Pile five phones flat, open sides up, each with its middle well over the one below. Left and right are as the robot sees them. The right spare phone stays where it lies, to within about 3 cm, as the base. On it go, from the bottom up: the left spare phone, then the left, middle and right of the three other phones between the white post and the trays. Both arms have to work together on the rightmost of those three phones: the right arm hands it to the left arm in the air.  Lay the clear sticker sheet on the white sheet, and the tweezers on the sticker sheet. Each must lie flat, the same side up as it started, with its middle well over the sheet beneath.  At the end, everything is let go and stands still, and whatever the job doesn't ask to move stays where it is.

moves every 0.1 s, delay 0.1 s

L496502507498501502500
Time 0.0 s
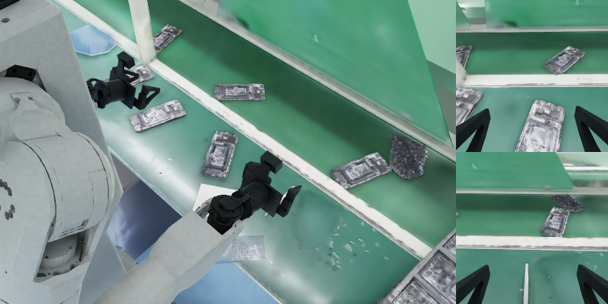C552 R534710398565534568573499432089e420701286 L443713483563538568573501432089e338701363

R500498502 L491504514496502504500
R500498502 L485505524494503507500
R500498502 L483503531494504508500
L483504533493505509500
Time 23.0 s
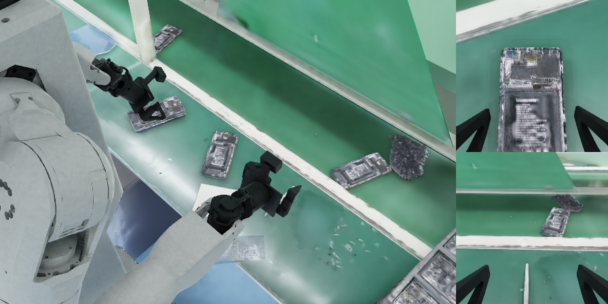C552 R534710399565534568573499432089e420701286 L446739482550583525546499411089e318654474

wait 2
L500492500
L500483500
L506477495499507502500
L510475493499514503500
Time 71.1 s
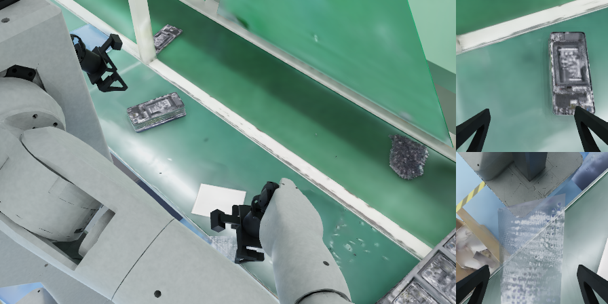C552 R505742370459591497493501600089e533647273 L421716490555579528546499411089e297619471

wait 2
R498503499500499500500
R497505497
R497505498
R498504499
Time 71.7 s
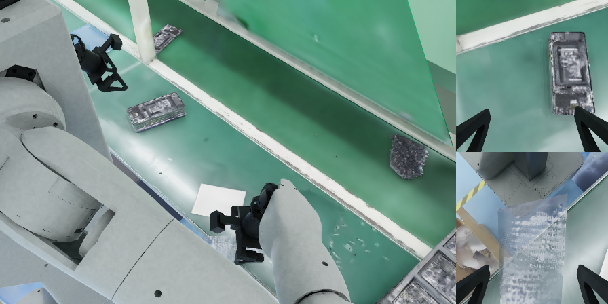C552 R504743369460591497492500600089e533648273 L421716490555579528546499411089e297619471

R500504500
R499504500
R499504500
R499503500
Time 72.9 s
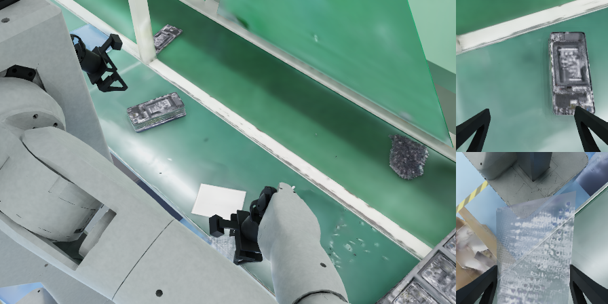C552 R504746368459591495491502600070e533649273 L421716490555579528546499411089e297619471

R500501504
R500501504501500500506
R500501504
R500501504
R500501503
R500501503
R500501503
R500501504
R500501503
R500501503
R500501503
R500501504
R500501503
R500501503
R500496503
R500491503
R499481502
R500472500
R502470500
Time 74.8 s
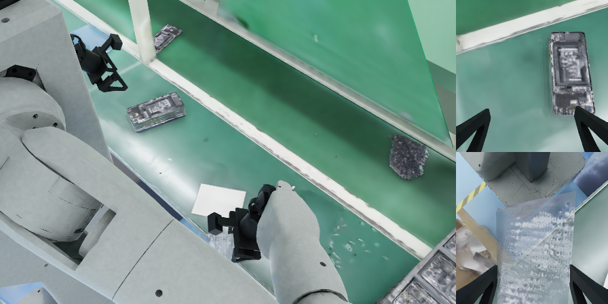C552 R502743370459591496491500600070e533648273 L421716490555579528546499411089e297619471

R505474497
R502486496
R501494496
R500498497
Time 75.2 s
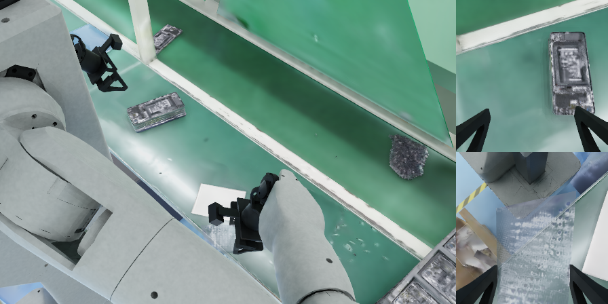C552 R504735370459591497492500600070e534644271 L421716490555579528546499411089e297619471

R500499496
R500499496
R500499497
hold
hold
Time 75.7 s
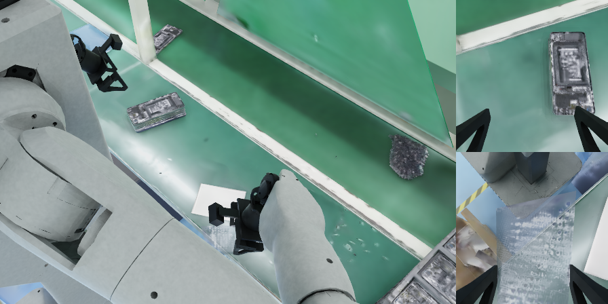C552 R504735369459591496491501600070e534644271 L421716490555579528546499411089e297619471

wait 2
R498500508500502500500
R495500515500504500500
R493500526500506500500
R490499535501508500500
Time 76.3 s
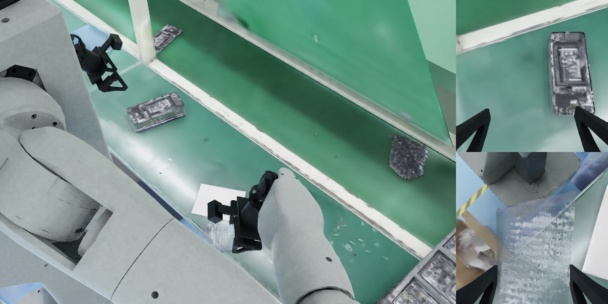C552 R503735372459591496495502600070e534645273 L421716490555579528546499411089e297619471

R489500538501508500500
R490500537501508500500
R490502538501508500500
R490503538501508500500
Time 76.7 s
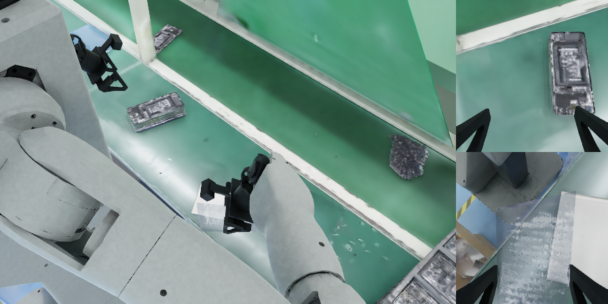C552 R499735385460592501507502600070e534653281 L421716490555579528546499411089e297619471

R490507536501508501500
R491508530501506501500
R494508523500505500500
R496510515500503500500e493516510
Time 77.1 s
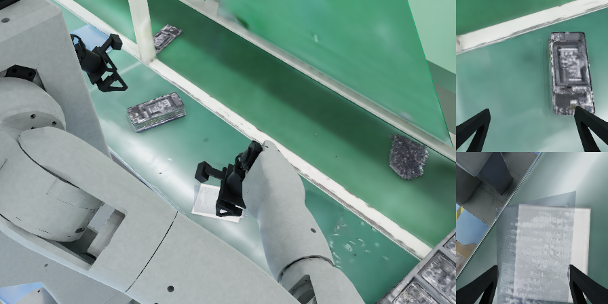C552 R495737397460591506517501599070e534660290 L421716490555579528546499411089e297619471

R497512510e493514506
R498514505500501500500
R495513501
R497510503500501500500
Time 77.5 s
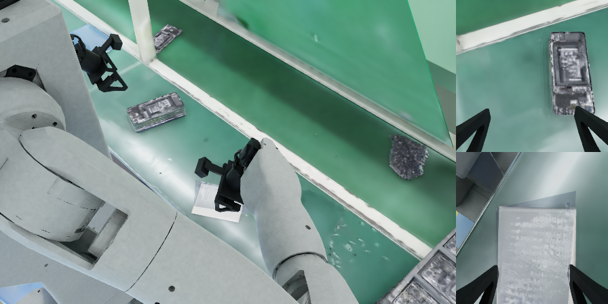C552 R495740402460591507520501598070e532664293 L421716490555579528546499411089e297619471

R499508504
R500507503
R500507502
R500508501
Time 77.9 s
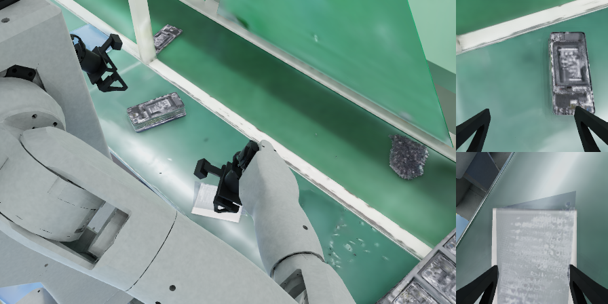C552 R494743403460591508521501598070e531666294 L421716490555579528546499411089e297619471

R500507500
R499504500
hold
hold
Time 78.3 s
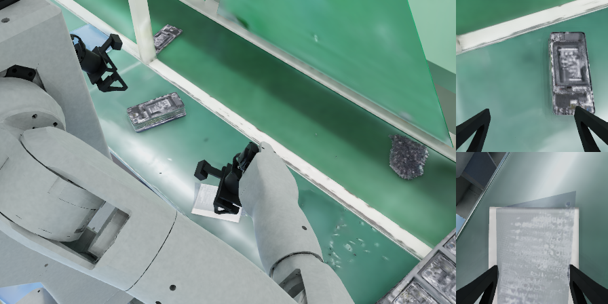C552 R494744403460591508521501598070e531667294 L421716490555579528546499411089e297619471

hold
R500501500500500500516
R500501500500501500516
R500501500500500500511
hold
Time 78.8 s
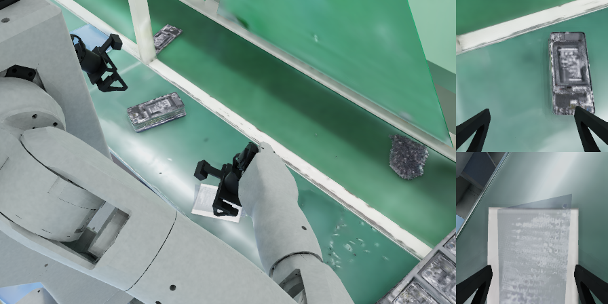C552 R494744403460591508521501598084e531667294 L421716490555579528546499411089e297619471

hold
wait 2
R500492500
R501483500
R510478500500493499500
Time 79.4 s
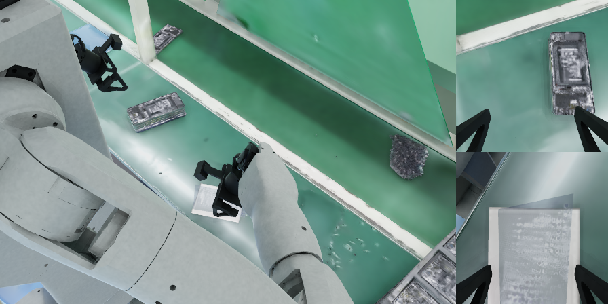C552 R494744403460591507521501598085e531666295 L421716490555579528546499411089e297619471

R519474501500487497500
R529479504501483495492
R532487504501482495492
R532494503501481496484
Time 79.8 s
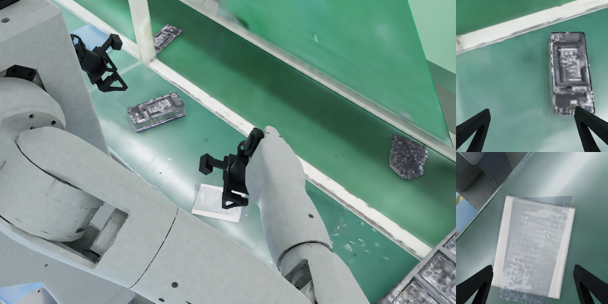C552 R500735403462592500501501600079e534663297 L421716490555579528546499411089e297619471

R530496502501481496489
R529498503501481495483
R528498504501481496490
R529498505501481496483
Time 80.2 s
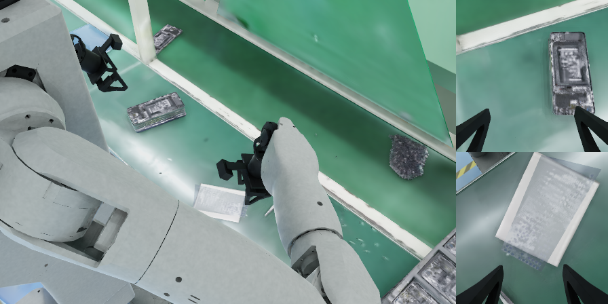C552 R512735402468594491474501597057e537660302 L421716490555579528546499411089e297619471

R530498504502481496489
R529499503502480496485
R528501502502480496492
R527503503502482496500
